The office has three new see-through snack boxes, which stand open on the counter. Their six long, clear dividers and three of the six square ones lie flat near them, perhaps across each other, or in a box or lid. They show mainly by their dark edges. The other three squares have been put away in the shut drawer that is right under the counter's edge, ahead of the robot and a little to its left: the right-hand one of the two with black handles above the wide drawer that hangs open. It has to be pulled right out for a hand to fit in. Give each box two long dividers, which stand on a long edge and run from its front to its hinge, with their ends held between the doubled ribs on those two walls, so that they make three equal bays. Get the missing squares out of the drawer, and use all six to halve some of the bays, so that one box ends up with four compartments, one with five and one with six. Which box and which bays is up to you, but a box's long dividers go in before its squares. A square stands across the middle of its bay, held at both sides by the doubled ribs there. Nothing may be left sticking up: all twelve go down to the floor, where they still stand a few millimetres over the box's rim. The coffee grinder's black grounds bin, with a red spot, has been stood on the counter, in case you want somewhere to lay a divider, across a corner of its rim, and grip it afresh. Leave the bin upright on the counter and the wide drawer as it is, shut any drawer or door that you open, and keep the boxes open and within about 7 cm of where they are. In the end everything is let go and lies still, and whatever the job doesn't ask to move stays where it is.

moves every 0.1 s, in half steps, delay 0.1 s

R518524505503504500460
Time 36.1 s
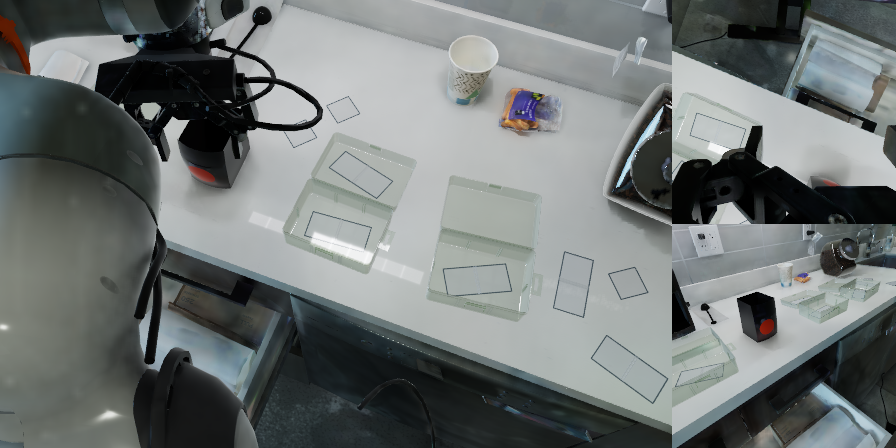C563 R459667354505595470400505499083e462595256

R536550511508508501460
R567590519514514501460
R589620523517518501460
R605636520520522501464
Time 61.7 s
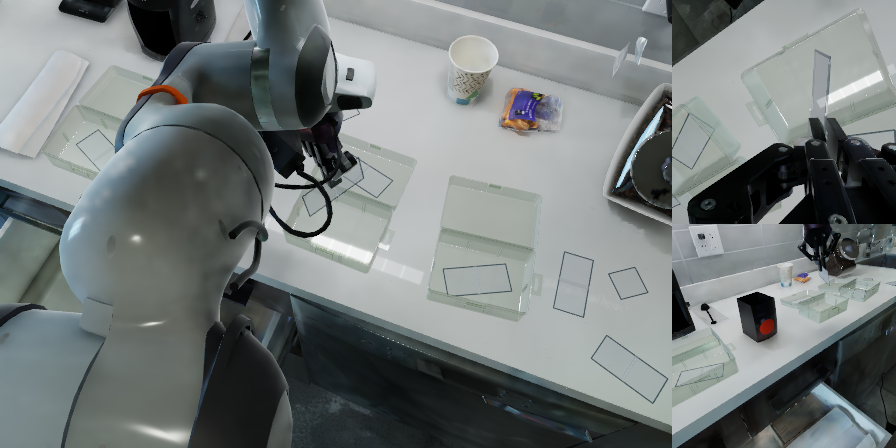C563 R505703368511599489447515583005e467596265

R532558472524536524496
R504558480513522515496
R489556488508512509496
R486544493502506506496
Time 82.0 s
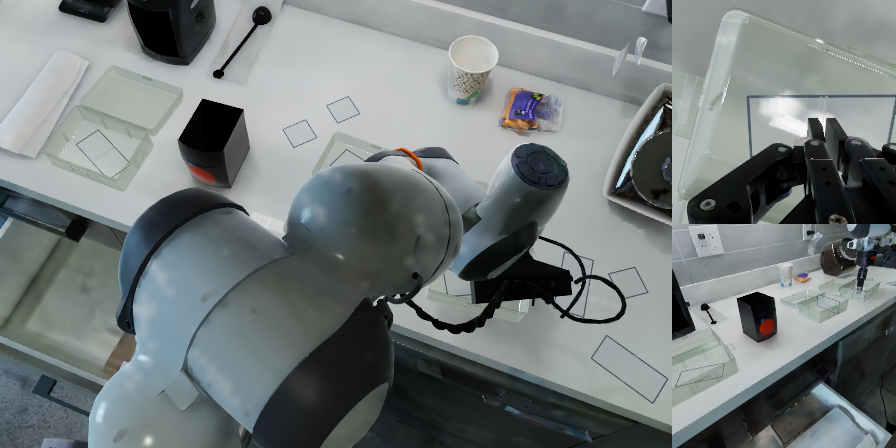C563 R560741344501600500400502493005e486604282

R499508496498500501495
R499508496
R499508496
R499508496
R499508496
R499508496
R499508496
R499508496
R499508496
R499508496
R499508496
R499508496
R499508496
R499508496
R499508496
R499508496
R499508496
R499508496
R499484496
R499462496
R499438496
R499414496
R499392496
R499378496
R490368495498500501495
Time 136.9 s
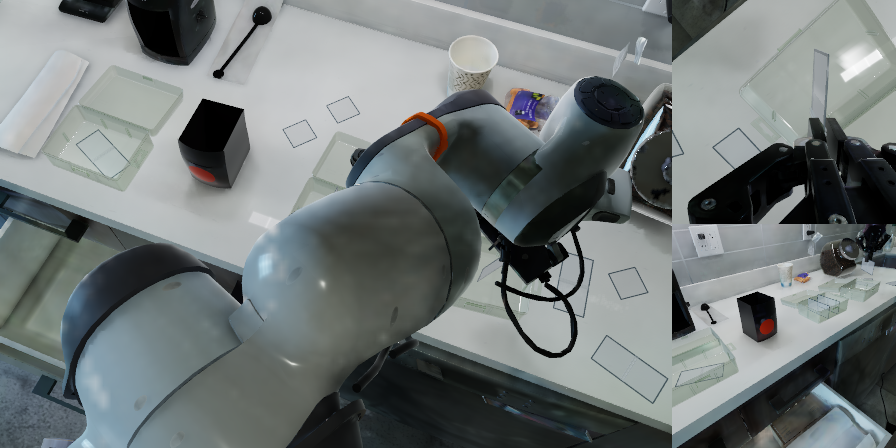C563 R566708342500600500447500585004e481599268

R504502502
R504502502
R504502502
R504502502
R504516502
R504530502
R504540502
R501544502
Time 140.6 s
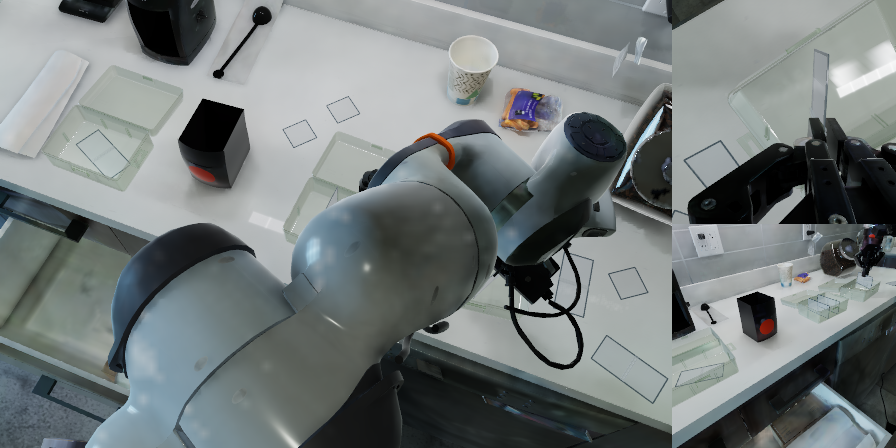C563 R566723342498600499428499570004e487601273

R505498503500434503496
R507498502498440501496
R507498502498448501496
R508496501498452501496
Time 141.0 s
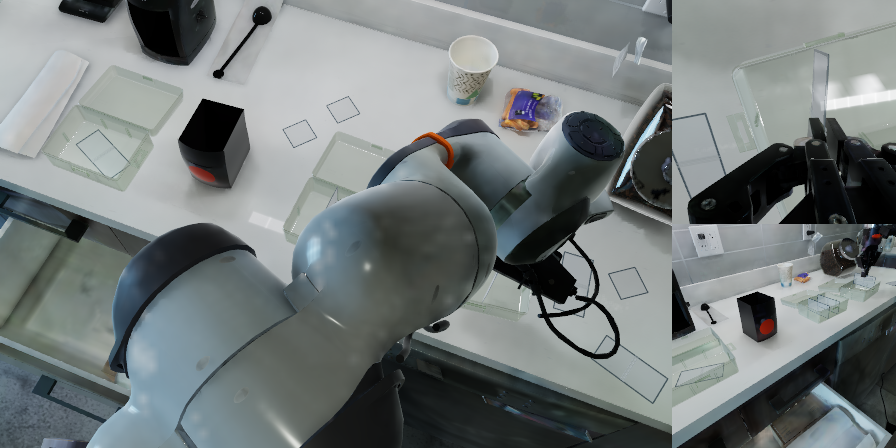C563 R565723343498600499411498546004e487602273

R510496499498454501496
R510496499497466500496
R510496499497478500496
R510496499497486500496
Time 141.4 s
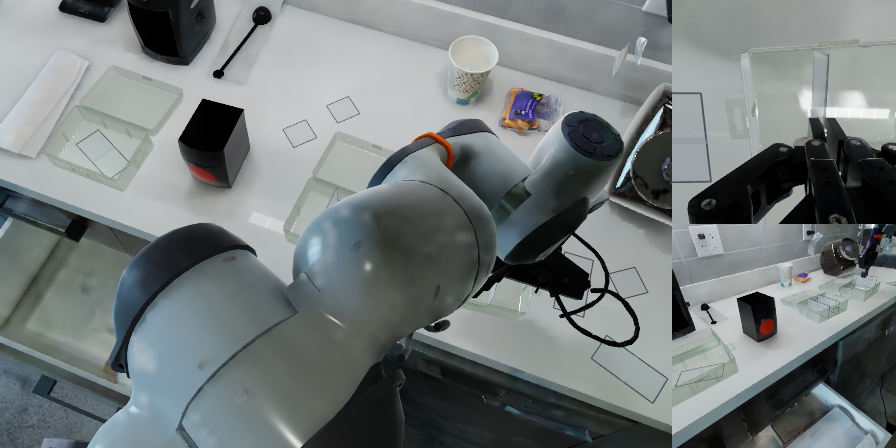C563 R565724343498600499405498532004e487602273

R510496499497490500496
R510494499497492500496
R510494499497494500496
R510496499
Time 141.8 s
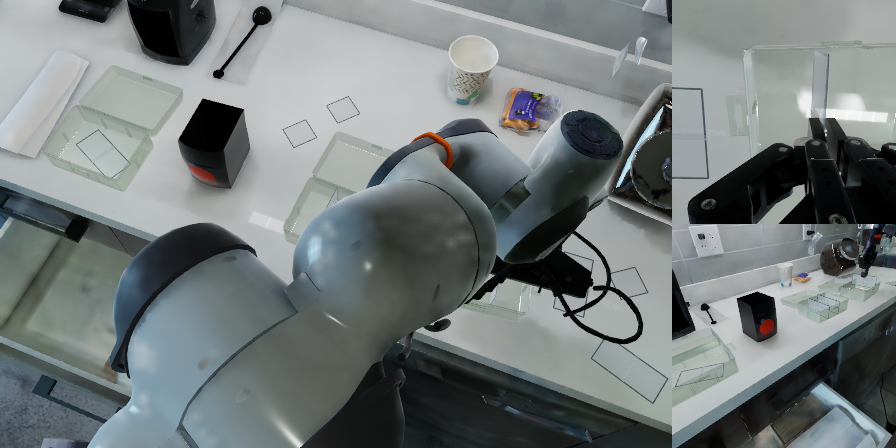C563 R566723343499600499404499529004e488602273

R506498498
R502498499
hold
hold
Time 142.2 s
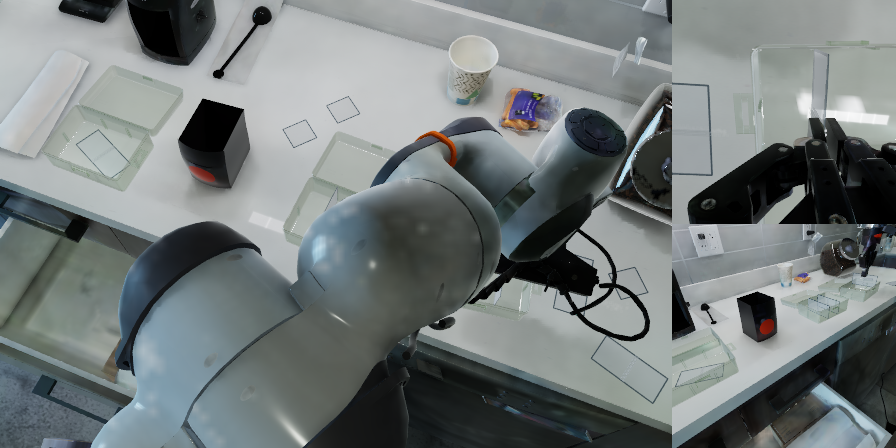C563 R567723343498600498404499528004e488602273

hold
hold
hold
R499502498
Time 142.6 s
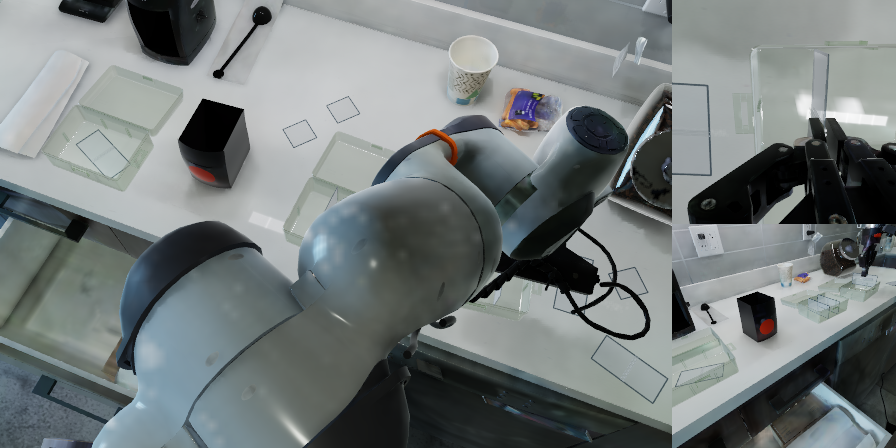C563 R566723343498600498404498528004e488602273

R498504501
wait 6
R500502500
hold
R500504500
R500504500
R500506500
R500508500
R501510502
R501512502
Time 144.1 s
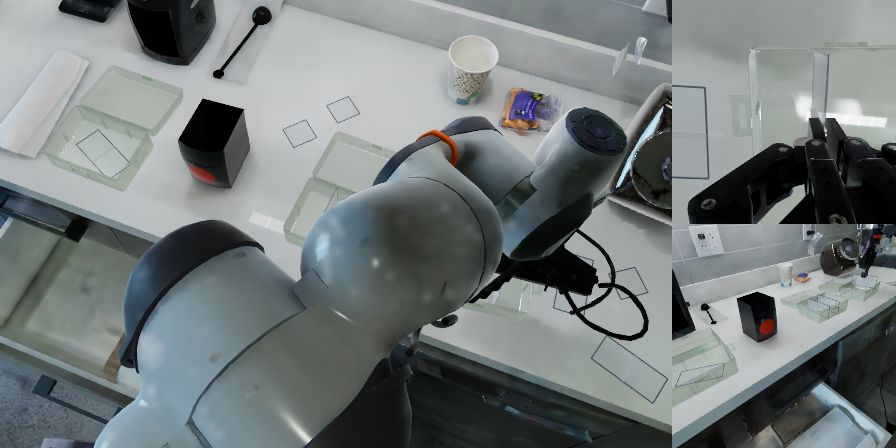C563 R566724343497600498404498528004e489602274

R501512502
R503514503
R503514503
R503510503
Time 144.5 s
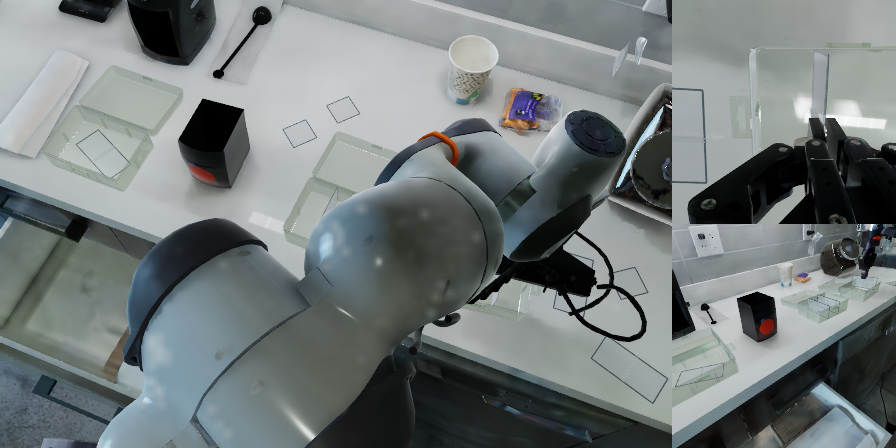C563 R566726342497600497404498528004e489603274

R503508503
R503504503
R503502503
R503502503
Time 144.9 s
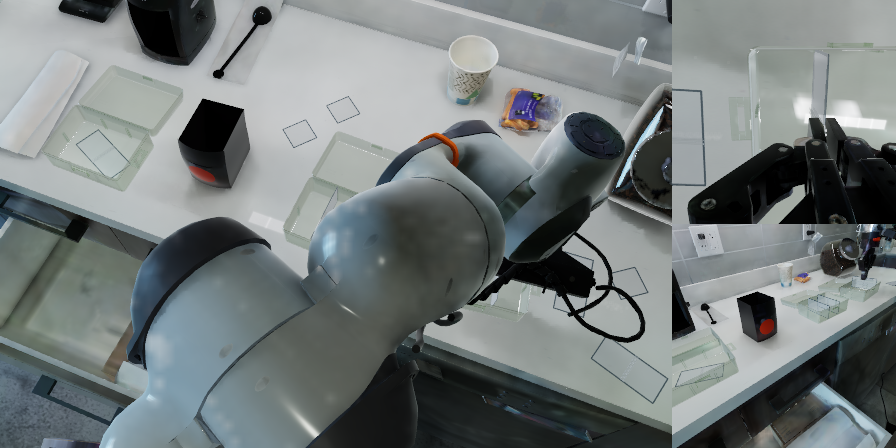C563 R566726343497600497404498528004e490603275

hold
hold
hold
hold
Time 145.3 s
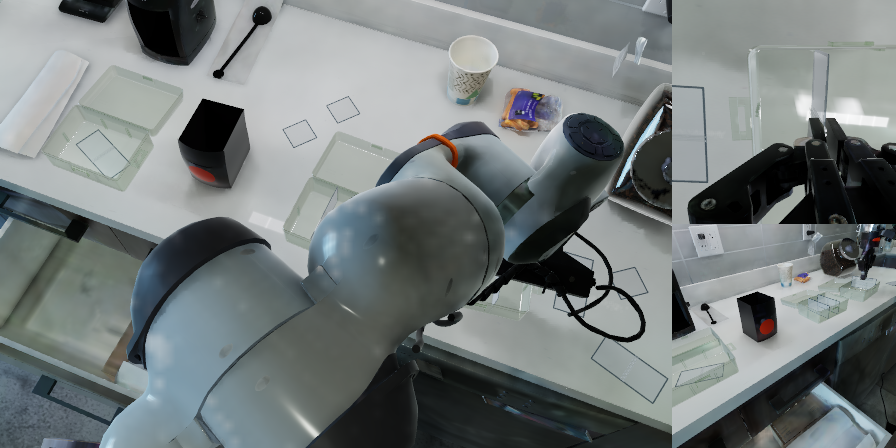C563 R567727343498600498404498528004e490603275

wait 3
R499502498
R500504500
R500512500
R500518500
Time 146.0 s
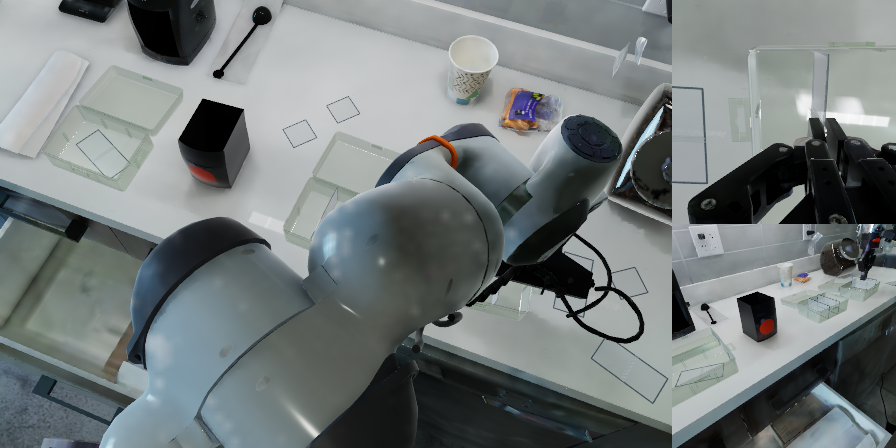C563 R567727343498600498404499528004e490603275

R500522500
R501524502
R501522502
R503520503
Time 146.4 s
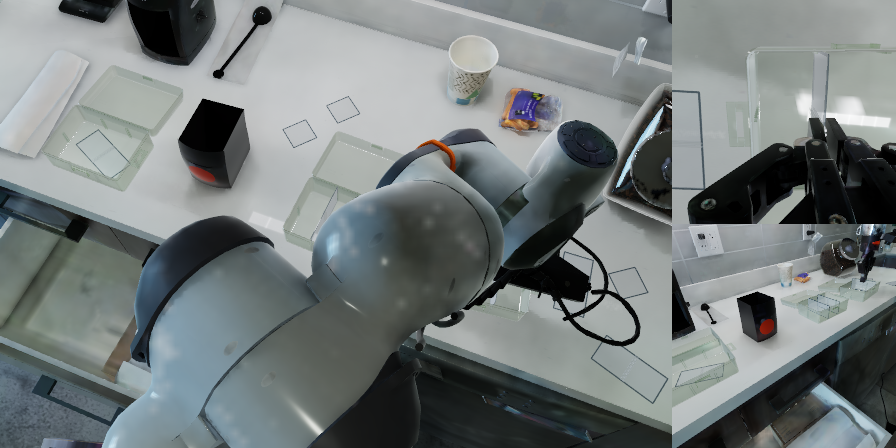C563 R566730343498600498404499528004e490603275

R503516503
R503514503
R504510502
R504508502
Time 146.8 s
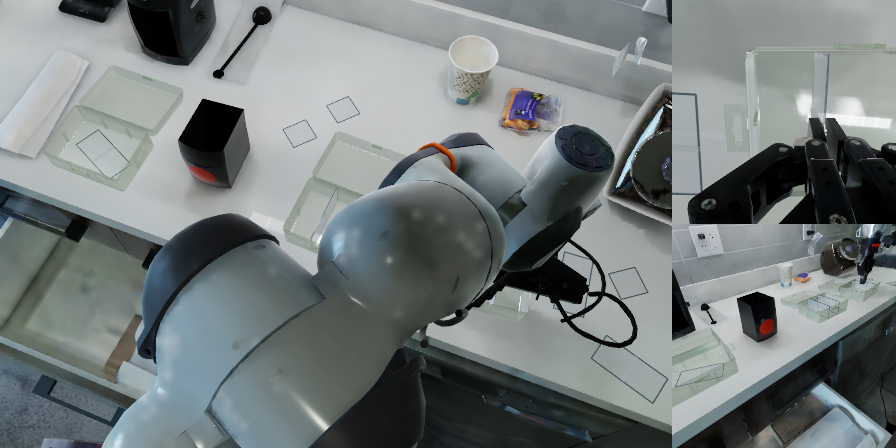C563 R566731343498600498404499528004e491604276

R504508502
R504508502
R504508502
R504508502
R504508502
R503508500
R503508500
R503508500
R503508500
R503508500
R503508500
R503508500498498501518
R503508500498498501518
R501506502498498501516
R503498503500500500507
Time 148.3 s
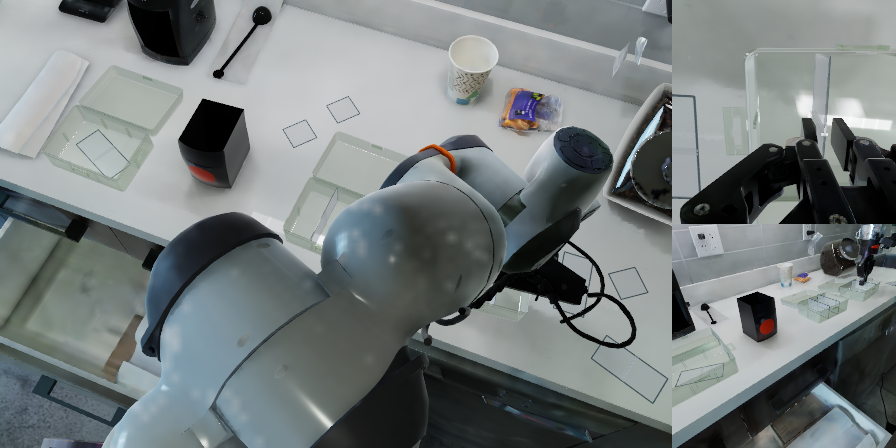C563 R566734342498600497404498528022e492604276

R504486505
R503480503
R500482500
R495488497
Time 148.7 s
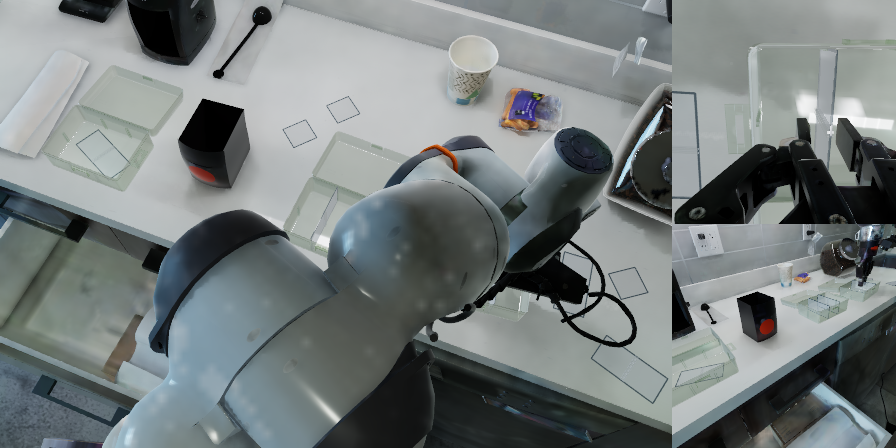C563 R568733344498600498404499528022e493605277

R492490494
R491492492
R491494492
R492472494
